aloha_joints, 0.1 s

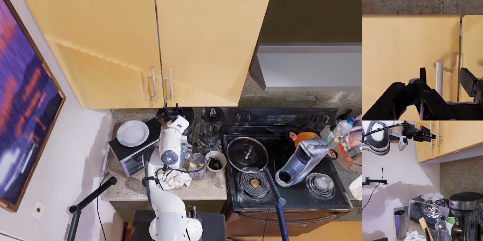R joints -1 -46 4 -142 -1 175 2, 500 22 673, 98 1 -21, -1 100 0, 45. Camera -254 -26 1528, 61 0 -79, 0 -100 0
[-0.026, -0.807, 0.065, -2.485, -0.010, 3.053, 0.026, 0.55]

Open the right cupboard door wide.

[-0.044, -0.669, 0.079, -2.399, -0.014, 3.105, 0.030, 0.55]
